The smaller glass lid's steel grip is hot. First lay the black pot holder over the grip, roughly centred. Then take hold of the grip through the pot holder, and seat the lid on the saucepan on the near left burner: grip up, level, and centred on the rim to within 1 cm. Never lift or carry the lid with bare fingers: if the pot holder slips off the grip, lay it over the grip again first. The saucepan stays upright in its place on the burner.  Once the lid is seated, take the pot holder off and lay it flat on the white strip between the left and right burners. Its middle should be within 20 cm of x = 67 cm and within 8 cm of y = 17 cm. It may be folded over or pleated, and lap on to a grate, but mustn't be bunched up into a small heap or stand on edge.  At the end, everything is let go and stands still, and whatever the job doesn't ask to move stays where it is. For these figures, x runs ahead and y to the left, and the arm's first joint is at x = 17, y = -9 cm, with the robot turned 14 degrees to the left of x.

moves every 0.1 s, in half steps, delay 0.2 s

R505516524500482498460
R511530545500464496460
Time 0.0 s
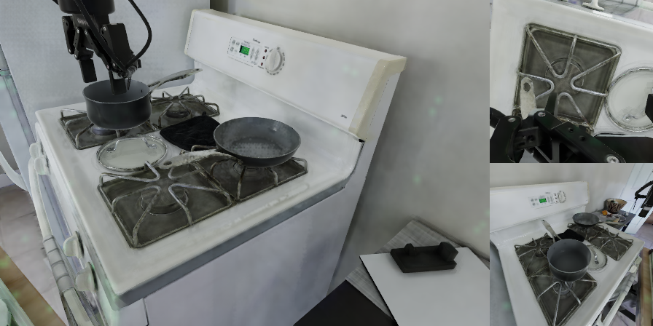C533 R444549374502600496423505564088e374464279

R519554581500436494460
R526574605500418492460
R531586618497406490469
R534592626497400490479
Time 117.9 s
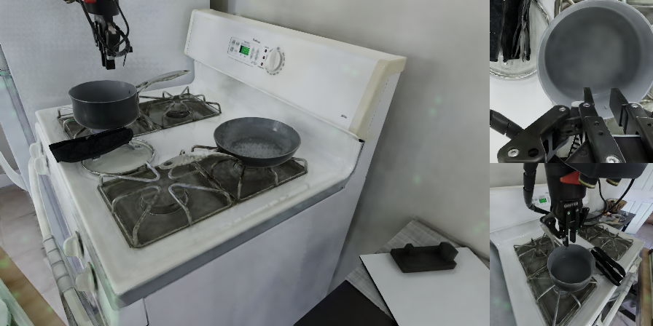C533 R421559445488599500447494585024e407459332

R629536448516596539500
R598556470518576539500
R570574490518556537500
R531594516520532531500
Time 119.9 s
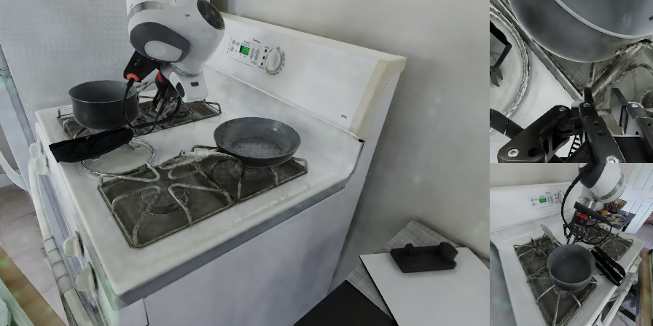C533 R441589447450578538513463592024e427466339

hold
hold
hold
hold
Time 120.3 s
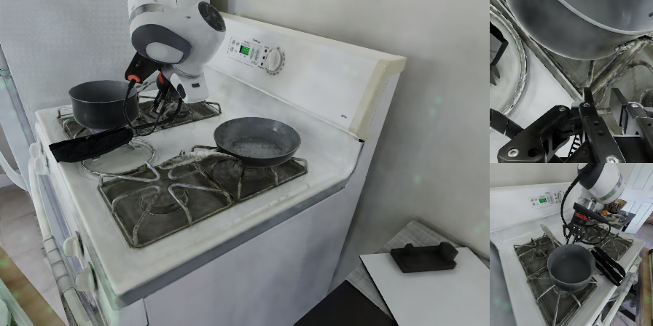C533 R441589447450577539513463592024e427467339

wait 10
R492504498490506501500
R484512501484512503500
R478518503476516505500
R478524503472516504500
R480528503474516504500
R484530507476516503500
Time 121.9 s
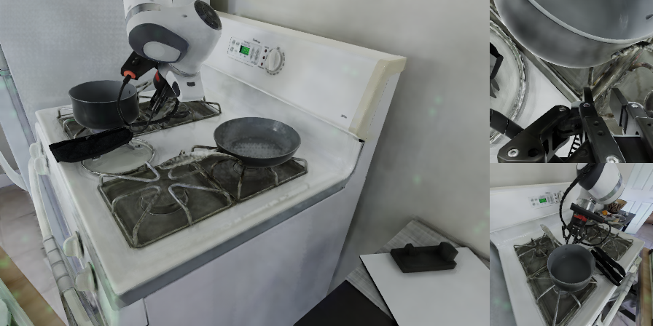C533 R438590448450579535520471594024e426467340

R488534509484510503500
R493536510488506503500
R498532508492502500500
R501532510
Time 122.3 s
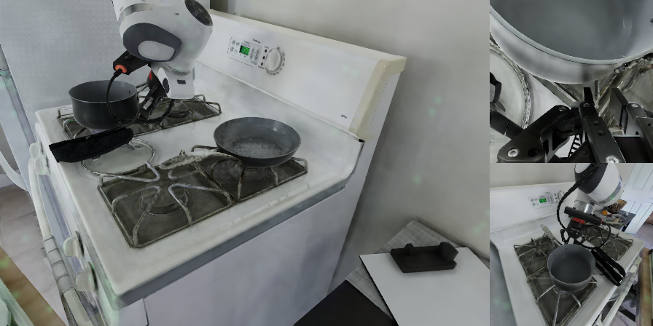C533 R435592448451581532526479594024e426467342

R501530512
R499528512
R497528514
R497528514
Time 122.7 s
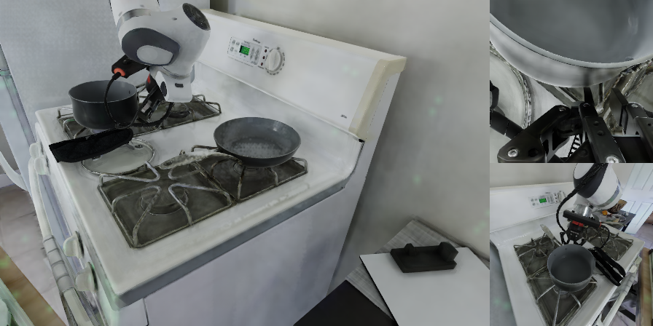C533 R434595448451581531526480594024e426468343

R497528514
R499524512
R503520512
R505516510498500502476
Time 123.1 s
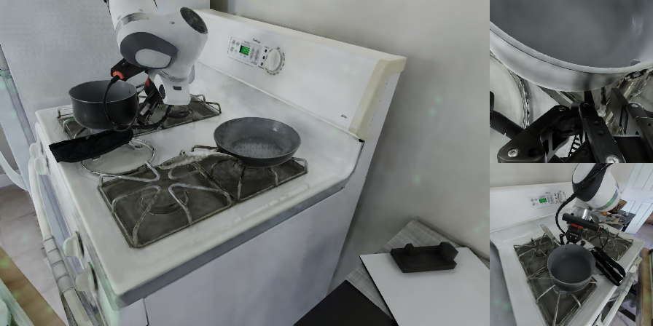C533 R433597449451582531526480594024e427469344

R505514510498500502476
R505514510498500502479
R502514508498500502489
R502516504498500502494
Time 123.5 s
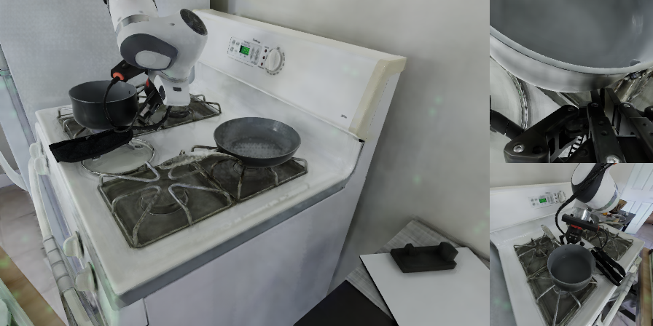C533 R433597450451582531526480594006e427469345

R502514504498500500494
R502514502498500500494
R502514502
R502514502
R502514502
R502514502
R502514502
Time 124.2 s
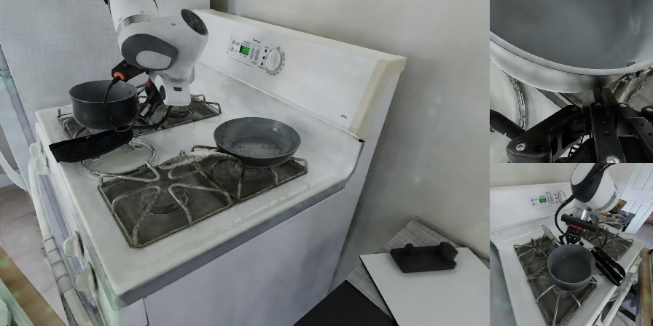C533 R433598450451582531527480594006e427469345

R502514502
R502514502
R502512502
R502512502
R502512502
R502512502
R502512502
R500502500
R500492498
R500484498
R500476496
R500468496
R502462496
R506460496
R512460493
R515462491
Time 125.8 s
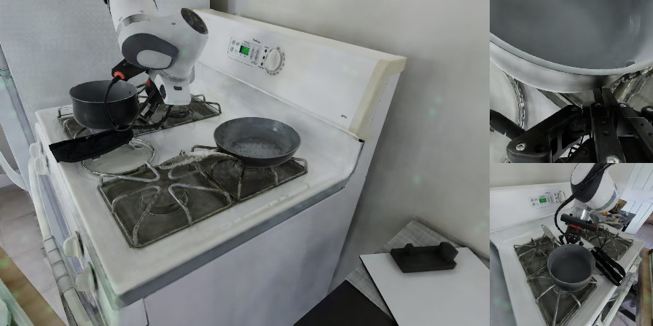C533 R433597450452582531526480594006e427469345

R519462491
R519464489
R519464489
R517464489
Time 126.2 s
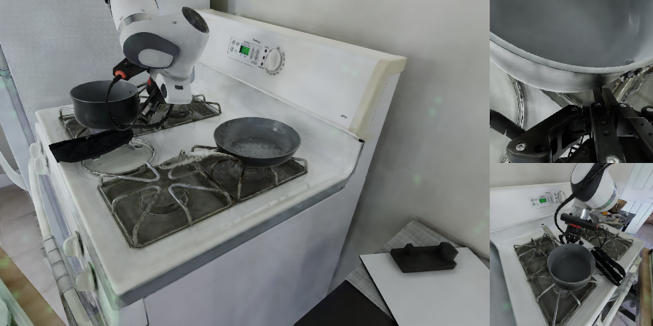C533 R434597450451582530526481594006e427469345

R517466489
R517466489
R517466489
R517466489
R517468491
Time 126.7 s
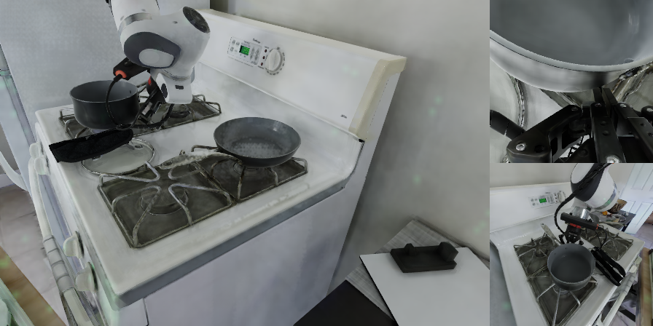C533 R434597450451582530526481595006e427469344

R510472493
R494478500
R484486505
R482496505
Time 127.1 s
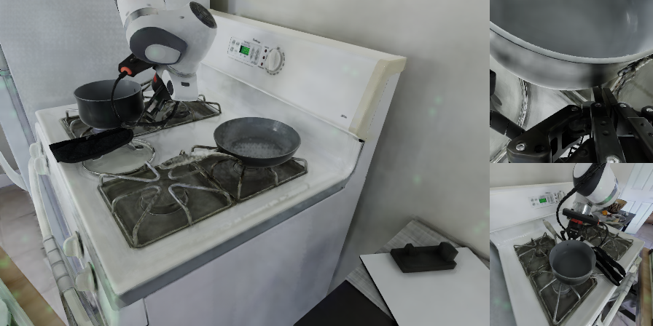C533 R438593448452582531527481594006e427468343

R484506503
R484510503
R486510503
R486512501
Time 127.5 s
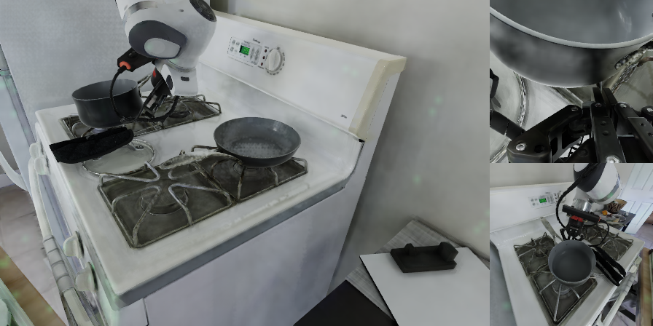C533 R438591448452582531526480594006e426467342

R490512501
R494512500
R494512500
R492518500
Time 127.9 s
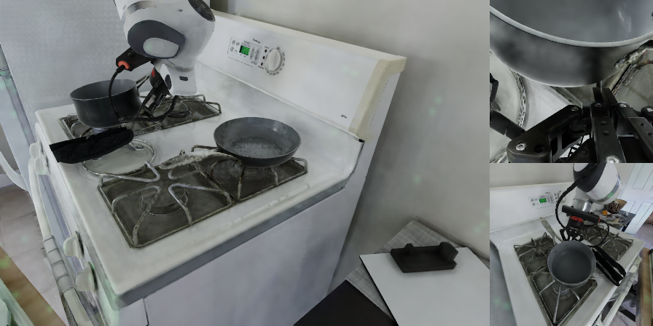C533 R437591449452582531527480594006e426467342

R492524500
R490530503
R488536503
R484540503
R482544505
R478542505
R474540508
R472536506
R468532506
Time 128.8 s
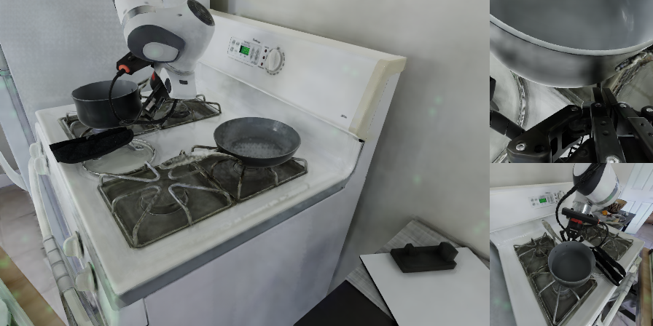C533 R437594449452582531528481594006e427468343

R468528504
R470526504
R470524504
R470522504
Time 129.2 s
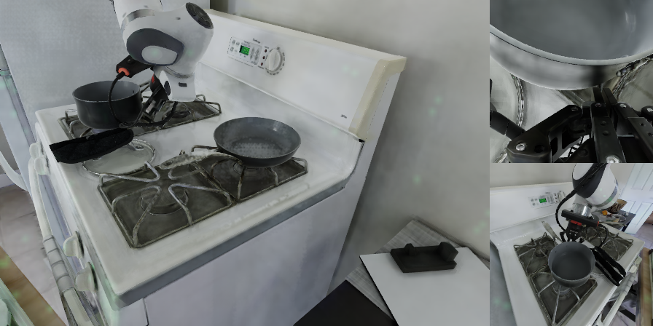C533 R437595449453582531528481594006e427469344

R470520506
R476518505
R488518503
R500518500
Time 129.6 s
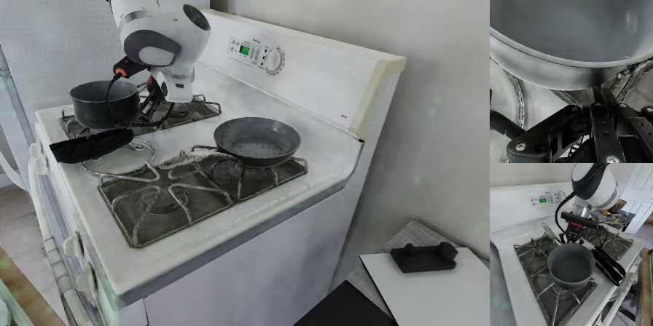C533 R433596450451582530527481594006e427469344

R508516498
R508514498
R508512498
R508510498
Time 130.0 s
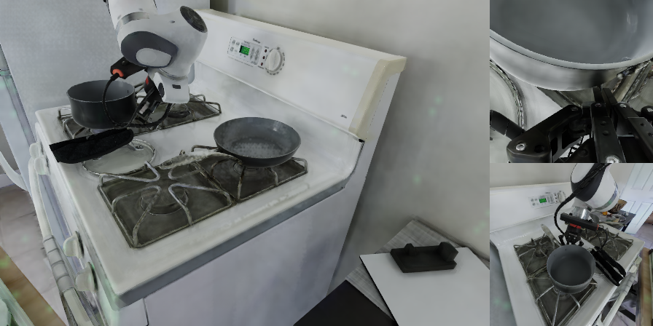C533 R432597450451582530528482594006e427469345

R508510498
R508508498
R508504498
R510502497
R510498497
R510496497
R512494497
R510494497
R510494497
R510494497
R510494497
R510494497
R510494497
R510494497
R510494497
R510494497
R510494497
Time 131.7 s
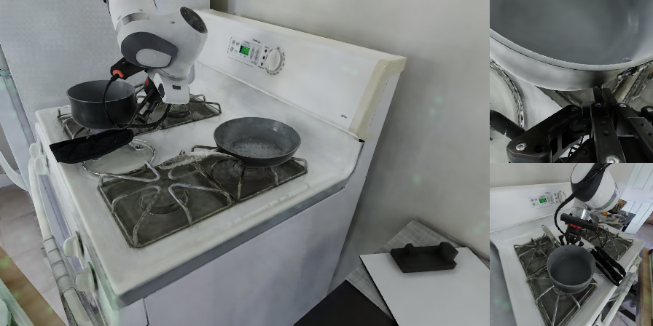C533 R432597450451582530527481594006e427469345

R510494497
R510494497
R508494498
R506494498
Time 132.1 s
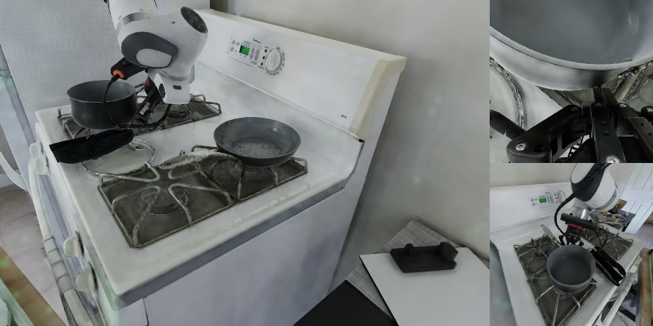C533 R433597450451582531526480594006e427469345

R502494500
R500494500
R500494500
R502494500
R504494498
R506494498
R510494497
R508494498
R508494498
R508494498
R508494498
R508494496
R508494496
R508494496
R508494496
R508494496
R508494496
R508492498
R508490498
R508488498
R506488498
R506488498
R506490498
R506490498
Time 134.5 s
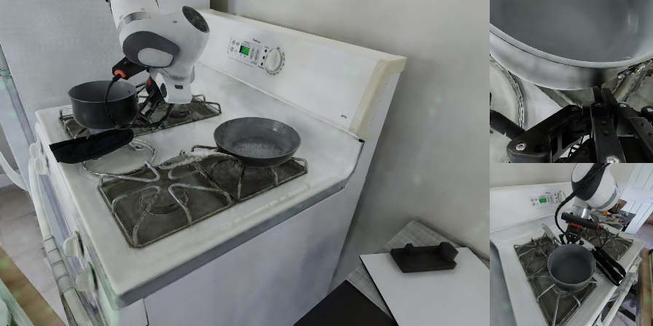C533 R433596450451582531526480594006e427469344

R502492498
R496492500
R492492502
R490494505
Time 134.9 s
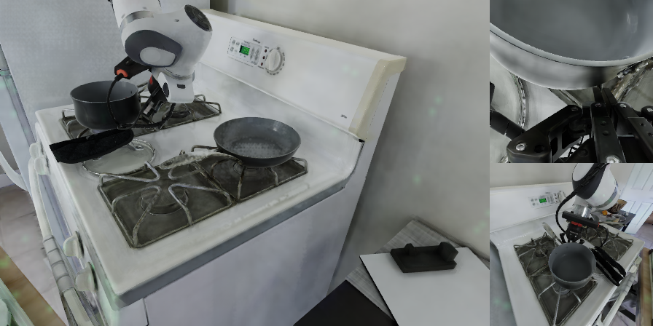C533 R435596449451582531526480594006e427469344

R490494505
R490494505
R490496505
R490496505
R490498505
R492500504
R496500502
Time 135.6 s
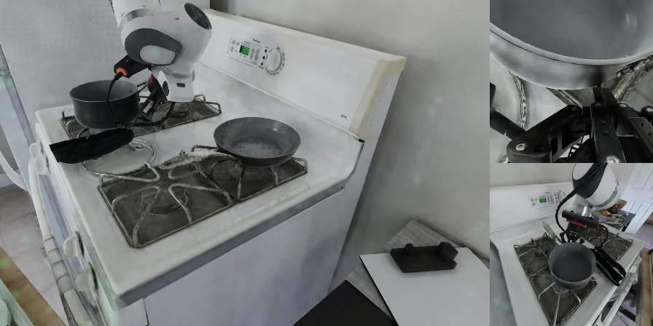C533 R435595449451582530526481595006e427468344

hold
hold
hold
R504504502
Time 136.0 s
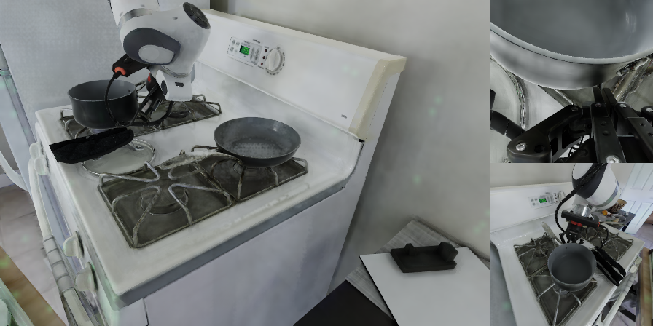C533 R434595449451582530526481595006e427468344

R504506500
R504510500
R506512500
R506514500
R508516500
R508518500
R510518499
R510518499
R510518499
R510518499
R510518499
R510518499
R510514501
R508510504
R508510504
R508510504
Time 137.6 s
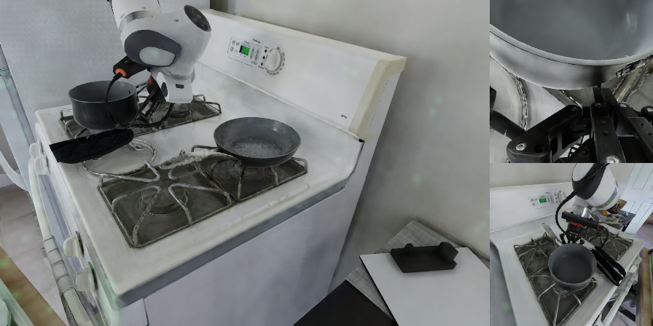C533 R434596449451582530527481595006e427469344

R508510504
R508510504
R508510502
R506510502
R504510500
R504510500
R504510500
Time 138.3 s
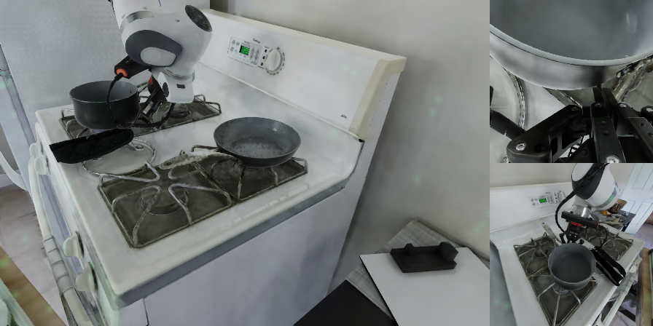C533 R435596449451582530527481594006e427469344

R504510500500500500515
R504510498500500500515
R502510498500500500514
R496506498
R490500499
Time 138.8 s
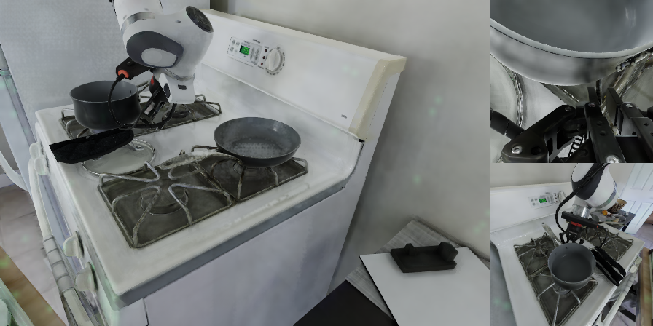C533 R437597449452582531527481594021e428469344

R488494501
R488492501
R488492501
R490492499
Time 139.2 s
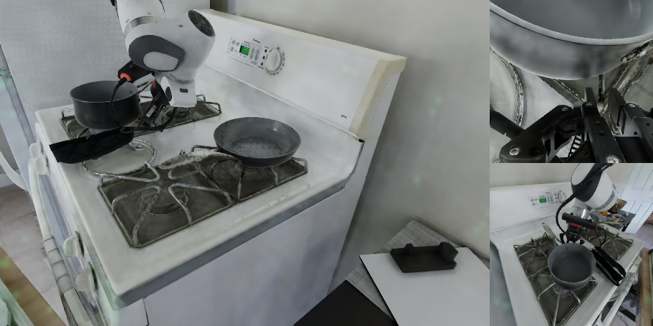C533 R436598449451582531527481594020e429470345

R494494498
R496494496
R507480490
R515468485
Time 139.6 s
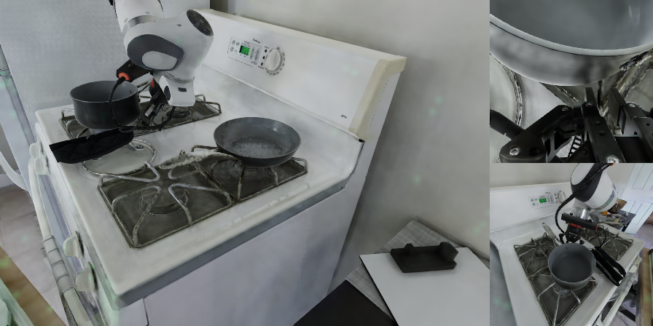C533 R435598450451582531526481594020e428470345

R525448476
R534436468
R534432460499480490510
R529432454501460478510
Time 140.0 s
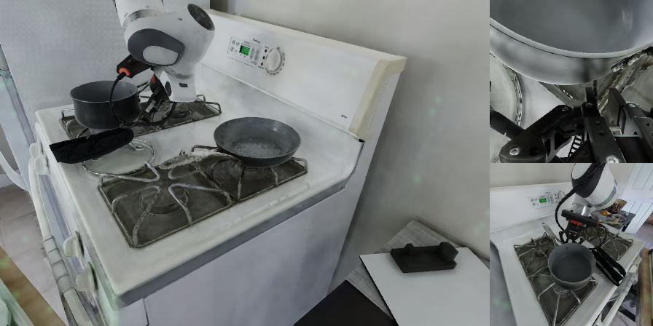C533 R437592449451581531526480594020e427468343

R521436451502438466508
R515438451502426460500
R509440451501420458500
R503442456503416458500
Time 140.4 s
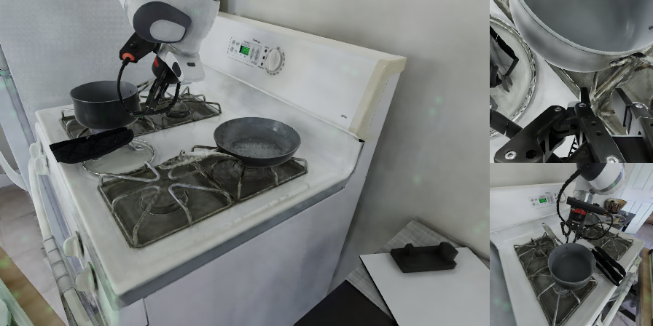C533 R441581443457588519494476597031e421464337

R494448462503416458500
R488452467503414458500
R478458471503414456500
R470462474503414456500
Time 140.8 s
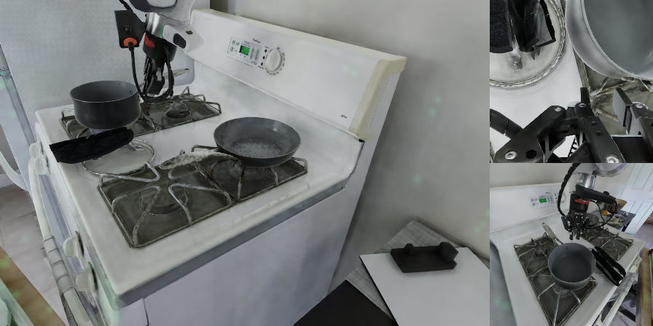C533 R439573439471595507450479584031e414461334

R469472476503420458500
R468480474502424460500
R475500479502434464500
R479516487504442468500
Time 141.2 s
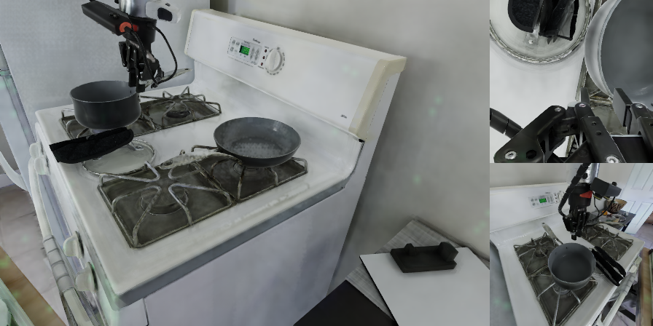C533 R433568438486599501421489560031e408459331

R491520490505462478500
R502518492503476486500
R512510493501488490500
R516504497502492492500
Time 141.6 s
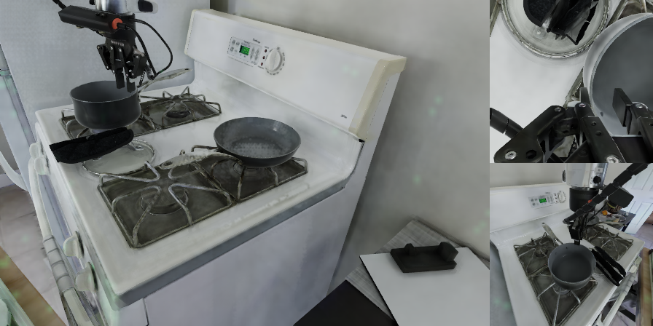C533 R428570437497600500409497542031e404458329

R516500499504494494500
R514500499504494494500
R512500497502496494500
R510500495
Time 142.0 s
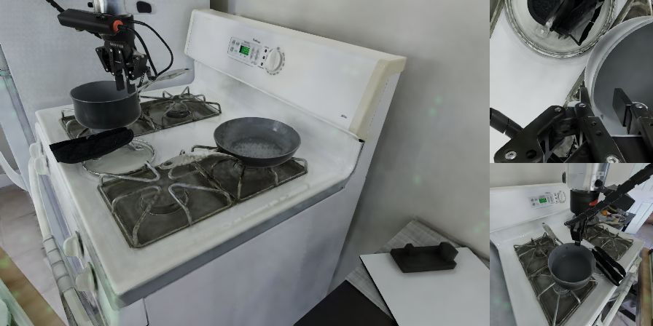C533 R429570437499600500408499539031e404458329

R506500496
hold
hold
hold
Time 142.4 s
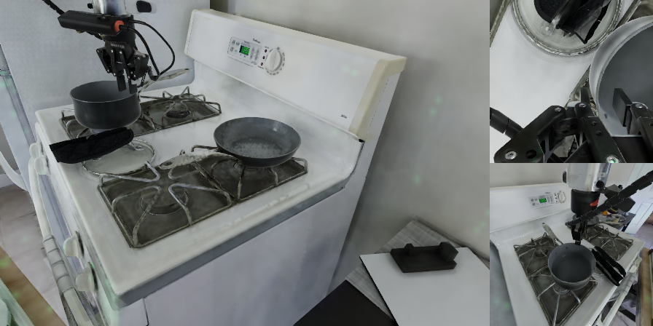C533 R430570437501600500408501538031e404457328

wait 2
R498514504
R496526506500500502500
R496530506
R494534508498502504486
R497534510498502504486
